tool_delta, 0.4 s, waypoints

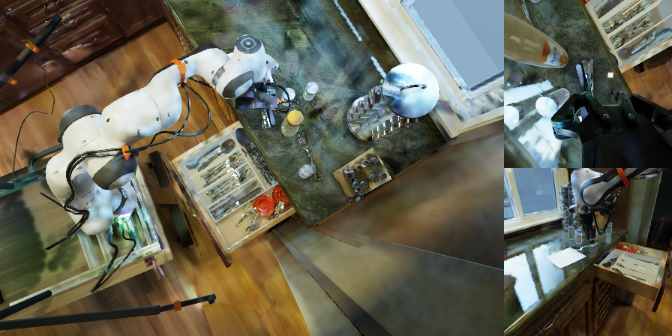R 16 1187 358, 9 98 -19, -100 9 -1, 50. Camera 1247, 0 99 10, 100 0 0

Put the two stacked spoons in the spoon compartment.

R468477502507502485501
